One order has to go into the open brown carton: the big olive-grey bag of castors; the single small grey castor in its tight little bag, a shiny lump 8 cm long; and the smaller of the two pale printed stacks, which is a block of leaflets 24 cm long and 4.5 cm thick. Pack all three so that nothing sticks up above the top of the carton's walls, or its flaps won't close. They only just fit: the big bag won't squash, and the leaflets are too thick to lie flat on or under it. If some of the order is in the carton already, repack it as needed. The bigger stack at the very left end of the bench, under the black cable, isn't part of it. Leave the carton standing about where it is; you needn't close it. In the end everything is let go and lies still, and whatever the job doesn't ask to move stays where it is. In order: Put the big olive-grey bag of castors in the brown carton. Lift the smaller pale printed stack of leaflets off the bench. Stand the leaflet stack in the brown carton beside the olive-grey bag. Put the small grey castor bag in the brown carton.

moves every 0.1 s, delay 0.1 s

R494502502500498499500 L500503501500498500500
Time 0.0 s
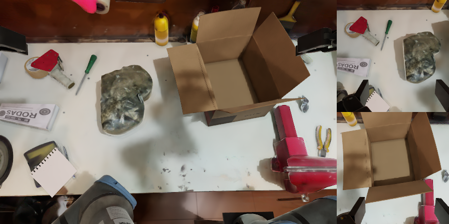C565 R575588332500588548600498503087 L416585327498587549600500503087

R489504504499495498500 L500506503499497499500
R473510509498489496486 L501515506498493498500
R463515513498484494486 L501522509497490498500
R447520517497478491471 L501533513496485497500
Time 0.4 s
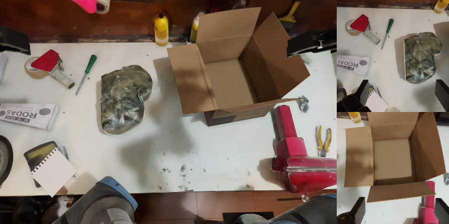C565 R571589333499589547600496509087 L416586328497588548600499506087

R442523519497475490484 L501539516496482496500
R436524521496473489470 L502545518495479495500
R436523521497473490484 L502547518495478495500
R437525521496473489472 L502548519494478495500
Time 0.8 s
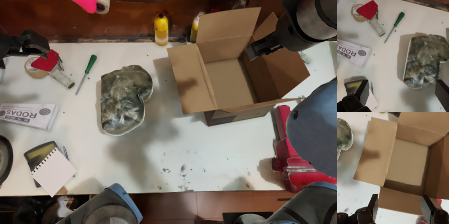C565 R551597339496590542591486538058 L416599333491590543596496528087

R439526521497474490485 L502548519495478495500
R442529520497475490476 L502547519494477495495
R445531519497476491488 L502548519494477495495
R449535519497476491481 L502547519494477495494
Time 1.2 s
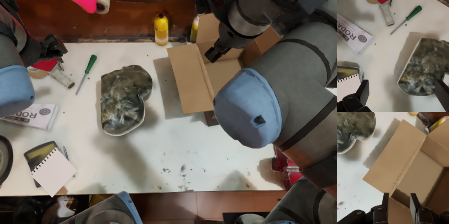C565 R526608348495593536568477569025 L417619341486594532582493557085

R452537519497477491490 L502548519495478495500
R456542518497478491486 L502547518495478495500
R458543517497479492494 L502548518495478495500
R462548516497479492491 L503548518494477495500
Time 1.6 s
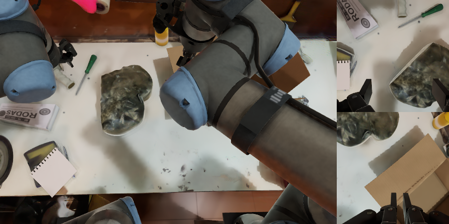C565 R509623354496595531543474586008 L417636348485597521562493578081

R464549515498480493500 L502547519494477495500
R469553515498481493500 L502546520495478495500
R472556514498482493500 L502546520495478495500
R475559513497482493500 L502546520495478496495
